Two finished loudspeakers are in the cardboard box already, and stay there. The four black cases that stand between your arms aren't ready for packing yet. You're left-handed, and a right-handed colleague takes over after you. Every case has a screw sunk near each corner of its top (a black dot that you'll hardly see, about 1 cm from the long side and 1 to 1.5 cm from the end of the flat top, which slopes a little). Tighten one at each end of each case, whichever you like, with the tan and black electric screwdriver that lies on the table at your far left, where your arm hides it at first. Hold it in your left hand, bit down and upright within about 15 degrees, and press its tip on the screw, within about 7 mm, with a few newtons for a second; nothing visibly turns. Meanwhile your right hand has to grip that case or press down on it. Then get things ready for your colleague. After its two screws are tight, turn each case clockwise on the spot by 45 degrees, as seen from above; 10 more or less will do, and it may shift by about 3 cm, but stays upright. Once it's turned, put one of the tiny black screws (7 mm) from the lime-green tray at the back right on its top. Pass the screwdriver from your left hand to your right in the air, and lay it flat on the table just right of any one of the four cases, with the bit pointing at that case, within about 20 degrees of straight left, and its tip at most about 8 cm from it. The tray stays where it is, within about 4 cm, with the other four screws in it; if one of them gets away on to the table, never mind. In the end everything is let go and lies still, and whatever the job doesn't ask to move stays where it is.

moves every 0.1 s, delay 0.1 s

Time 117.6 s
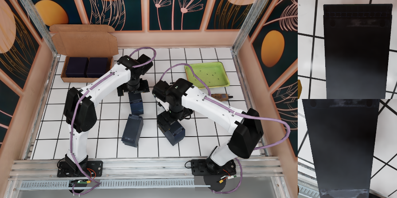C560 R529700336506600495582498557091 L481705378492598516598505519091

R486528511505500506500 L506519505504500497500
R485523512505500507500 L507513506505500497500
R484515512505500507500 L507504507505500496500
R486510511504500506500 L506500506504500497500
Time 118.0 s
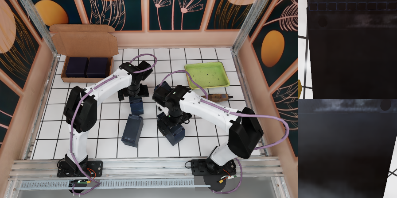C560 R529709336506600495582498557091 L481713378492598516598505519091

R487506510504500505500 L505496504504500497500
R489504509503500504500 L504495502503500498500
R490503507502500504500 L503495501
R491503507502500504500 L503493501
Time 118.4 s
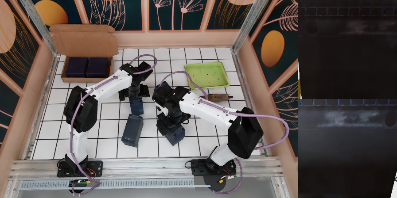C560 R528710337504600497582499557091 L482715378493598517598503519091

R491503507502500503500 L503493501
R491503507502500503500 L502493501
R492503505502500503500 L502493501
R494503504 L501493501
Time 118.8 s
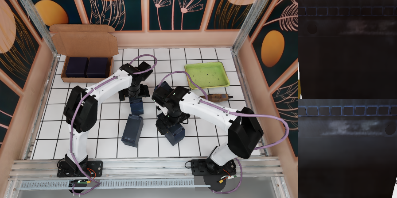C560 R527710338502600498582499557091 L482715378493598517598503519091

R496503502 L501494501
R498502500 L501494501
R500502499 L501496501
R501502499 L501497501
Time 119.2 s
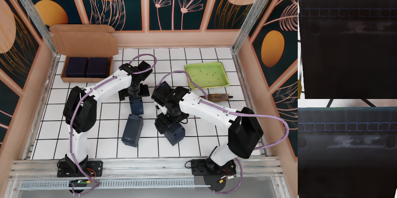C560 R526711339500600500582500557091 L482714379494598518598502520091

R501502499 L501499501
R501501499
hold
hold
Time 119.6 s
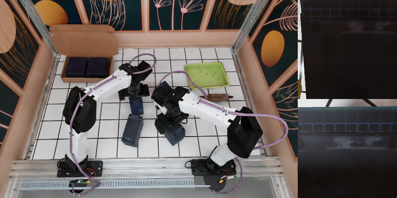C560 R526711339501600499582500557091 L482713379494598518598502520091

hold
R501500499499500500460 L500499501500500500460
R501500499499500500460 L500499501500500500460
R501500499499500500460 L501499501501500500460
R501500499500500499460 L499500500500500501460
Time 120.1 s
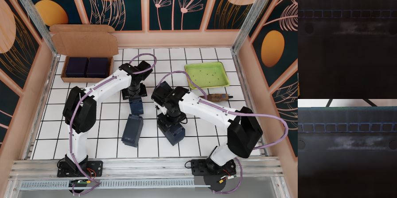C560 R526711339501600499582500557062 L482713379495598519598501520062

R501500499499500499460 L499500500500500501460
R501500499499500499460 L499500500500500501460
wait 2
R500498500 L499497501
R500495500500500500490 L499494501
R500489500500502500490 L500488502502501500490
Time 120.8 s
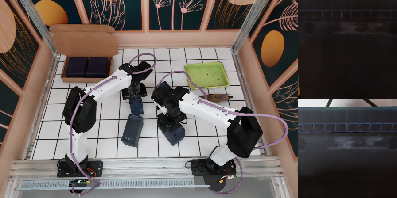C560 R526711339501600499582500557062 L482713379495598519598501520062

R499483500 L500483503
R499478501501509501490 L500480503502507499490
R499474501501516502490 L501476503503512499490
R498477501502527502490 L501480502503522500490
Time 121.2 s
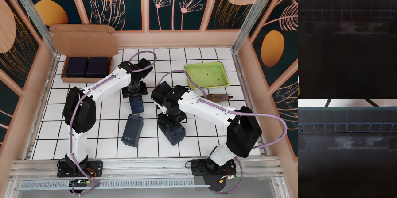C560 R526709339502600498583499555062 L483709380496598521598500518062

R499480501502536502490 L500482500503530500490
R499484501502544502490 L500483500502538499490
R499486501502548502490 L502485499502544498490
R499488501502546503490 L501493499501544498490
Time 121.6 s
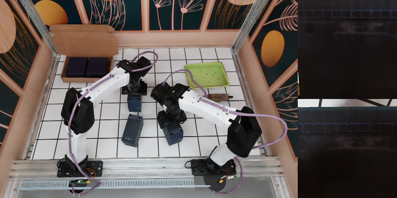C560 R526708339502600498596499528062 L484706380499598522600503491062

R498491501502543503490 L501499499500543498490
R499496501502534502490 L503504499500536498490
R499502501502526502490 L505506499500530497490
R500507501501517502490 L505510499500521496490
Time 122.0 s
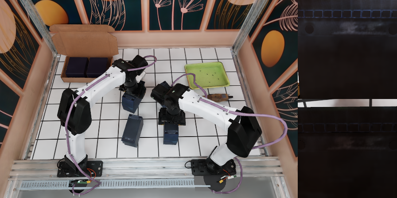C560 R526708339502600498600498495062 L482706379504598519591504460062

R499511501502511502490 L504514499500514496490
R496507503502508503490 L503515500500509495490
R495504505503506503490 L503514501500505495490
R495504505503505503490 L504509502500504495490
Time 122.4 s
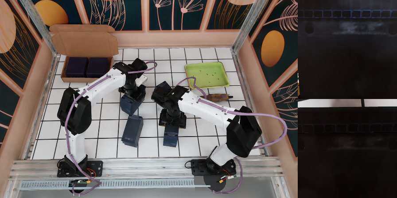C560 R527711337504600496599496484062 L482711378505599516584505445062

R495504505503504503490 L505506503501503495490
R496504504503504503531 L505504502500502495490
R496504504503504503531 L504504501500502495490
R496503504503504503527 L504504501500502495490
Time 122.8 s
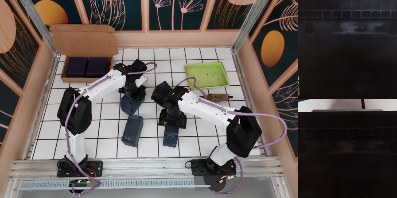C560 R527711337503600496598496483077 L482713378505599516583505445062

R495500505503503503500 L504504501500502495490
R496499504502502502500 L504503501499502495490
R498499502 L504503501499502495490
L504503500500502496490
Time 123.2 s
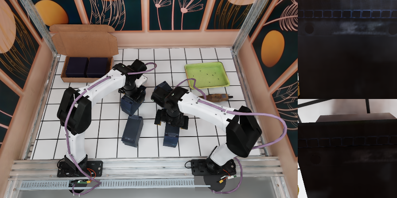C560 R526712339501600498598498481091 L482713378506599516583504444062

L504503500500502497530
L505502500500501498530
L505502500500501498526
L500502498
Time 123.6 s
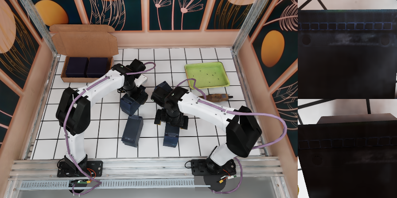C560 R526712339501600498598499480091 L483713379511598517582501443091

L497503497
L496503496498500502500
R501493500 L496503496498500502500
R501488500 L496503496498500502500
R501474501 L496497497
R500460503500499500500 L497491497
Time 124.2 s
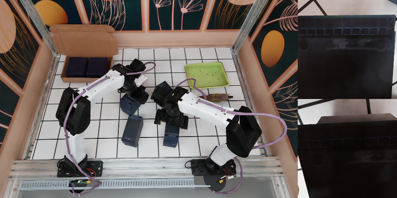C560 R525712339501600498598499480091 L483713379512598517582500443091

R500448513500492500500 L498476496
R502445521499485498500 L499461496499499501500
R503457541498472497500 L501447486498496501500
R506473555496462493500 L500442472496493501500
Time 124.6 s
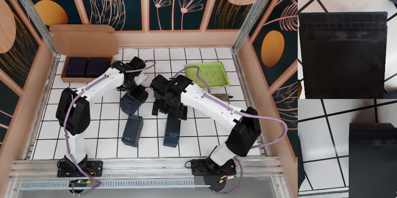C560 R521695346495600504599505487091 L483707379511598516582500443091

R509494565495452492500 L497452444491487503500
R509505570495445492500 L495460424488482504500
R510512560495448494500 L490477411487477506500
R510516550496453495500 L486493407486473507500
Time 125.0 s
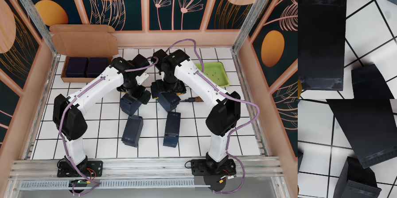C560 R521691370497600503597502524091 L486693365510599512586498449091

R509515528496464496500 L481509417487473509500
R508511514496474497500 L482515432489474509500
R506506505496484497500 L487512458493479507500
R505504502497490498500 L490509475496484505500
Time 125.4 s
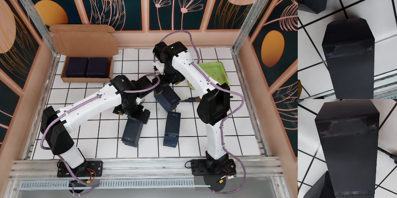C560 R522695380499600501586501551091 L483695341502600503593499464091

R505504501497494498500 L493503488498489503500
R505504500497496498500 L494500493499493502500
R505505500497498498500 L497497496500495501500
R505504500497498498500 L497497496500497500500
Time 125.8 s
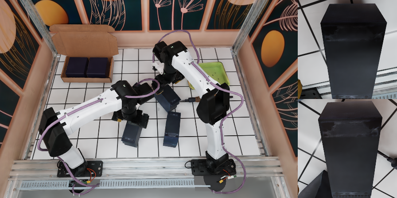C560 R522695381499600501582501557091 L481698336499600500597501475091

R505504500497499498500 L497497497
R503503500497499498500 L497497497
L498498497
L498499497
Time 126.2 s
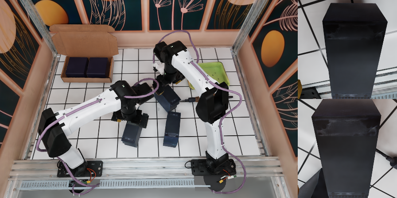C560 R524696381500600498581501558091 L481697335499600500597501476091

L498500498
L497500499
L497500499
L497500499
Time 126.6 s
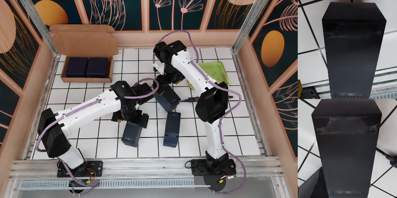C560 R524696380501600497581501559091 L481697335499600500597501477091

L498500499
hold
hold
hold
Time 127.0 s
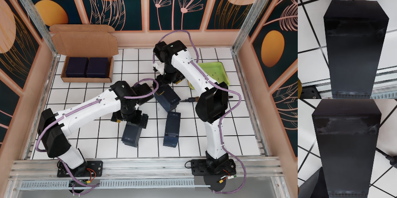C560 R524696380501600498581501559091 L481697335499600500597501477091

hold
R499504501 L501504500
R499508501 L502508500
R498517502 L503517499501502500500
R497526502 L506524501
R496533503 L509529503502502497500
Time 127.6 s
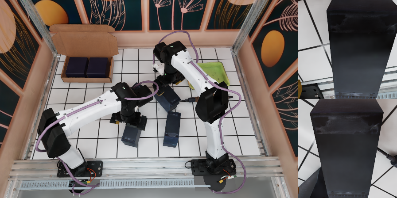C560 R524698380502600496581501559091 L479700333495600497597504477091

R495533506504500502500 L513531506503502496500
R494527509505500503500 L514526508504502495500
R494519510506500504500 L515523508504501494500
R493509511507500504500 L515516509504501495500
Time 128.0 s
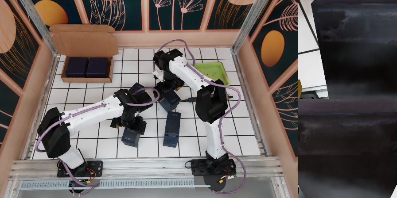C560 R525709379504600492581501559091 L478709332494600496597505476091

R494506508506500504500 L514511508503501495500
R495503506505500503500 L513506508503501496500
R496501504505500503500 L511506506502501497500
R496499504504500502500 L509505505502501498500
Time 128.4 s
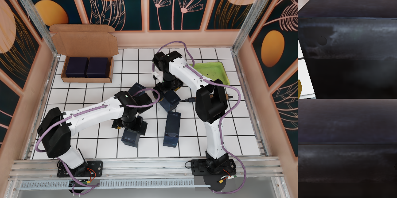C560 R524712380503600494581501559091 L479711333496600498597503476091

R497499503504500502500 L508505505502501498500
R497497503504500502500 L508505505
R497497503504500502500 L507505504
R498497503504501502500 L505505503
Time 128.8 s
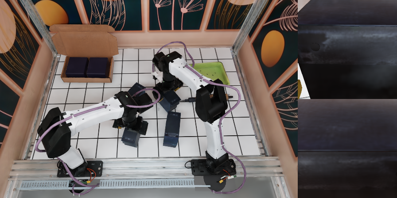C560 R524712380503600495581501559091 L480711333498600499597502476091

R499495503503501502500 L502504502
R499494502503500502500 L500504501
R499493501 L499503500
R500495500
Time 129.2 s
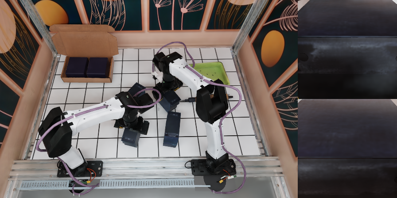C560 R523712381501600497581501559091 L482712334499600500597501476091

hold
R501502499
R500503499
R500502499
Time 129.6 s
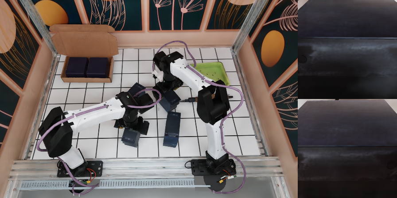C560 R523711381500600498581501559091 L482713334499600500597501476091

hold
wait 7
R500502500499500500460 L499500500500500500460
R500502500499500500460 L499500500500500500460
R500501500499500500460 L500500500500500500460
